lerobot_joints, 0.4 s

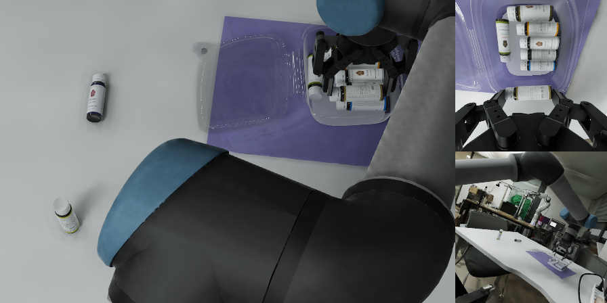R joints -204 -35 51 -94 -95 -25, 750 -217 97, -23 0 -97, 2 -100 0, 75. Camera 150 -34 1007, 48 0 -88, 1 -100 0
{"j1.pos": -204.3, "j2.pos": -34.6, "j3.pos": 50.7, "j4.pos": -94.0, "j5.pos": -95.5, "j6.pos": -24.6, "grip.pos": 88}

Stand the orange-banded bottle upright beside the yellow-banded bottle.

{"j1.pos": -204.3, "j2.pos": -35.0, "j3.pos": 51.0, "j4.pos": -94.3, "j5.pos": -95.5, "j6.pos": -24.7, "grip.pos": 41}
